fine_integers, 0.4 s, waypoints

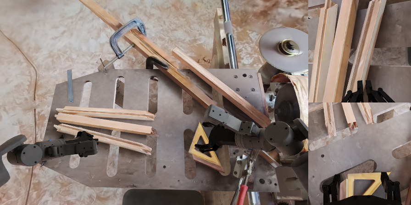R 349 -129 145, 25 62 -74, 92 -38 0, 72. L 345 248 66, 35 -51 -79, -93 -10 -35, 6. Camera 140 -3 863, 42 4 -91, 2 -100 -4
34920,-12874,14469,-21663,-14496,-8321,7240,34486,24767,6551,20198,-20193,9731,597

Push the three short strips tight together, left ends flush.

34926,-12872,14468,-21663,-14489,-8323,7240,33061,24507,3729,21620,-20152,10850,457
